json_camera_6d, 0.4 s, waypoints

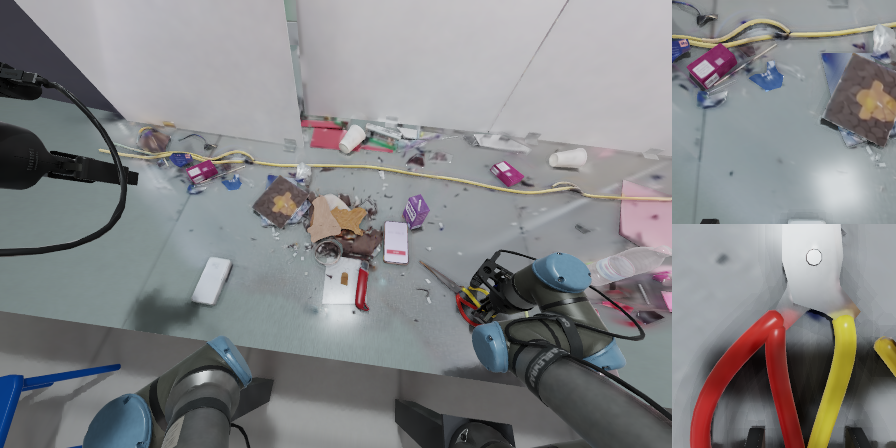R 416 243 724, 0 49 87, 71 -61 35, 42. L -374 -81 417, 5 -2 100, 99 14 -5, 88. Camera 764, 0 -49 -87
{"right": {"position": [0.416, 0.243, 0.724], "rotation": [-0.702, -0.622, 0.345, 0.712, -0.611, 0.346], "gripper": 0.042}, "left": {"position": [-0.374, -0.081, 0.417], "rotation": [0.135, -0.990, -0.026, 0.990, 0.137, -0.045], "gripper": 0.088}}

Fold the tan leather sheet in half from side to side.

{"right": {"position": [0.416, 0.240, 0.718], "rotation": [-0.702, -0.622, 0.345, 0.712, -0.611, 0.347], "gripper": 0.046}, "left": {"position": [-0.374, -0.081, 0.417], "rotation": [0.135, -0.990, -0.026, 0.990, 0.137, -0.045], "gripper": 0.088}}
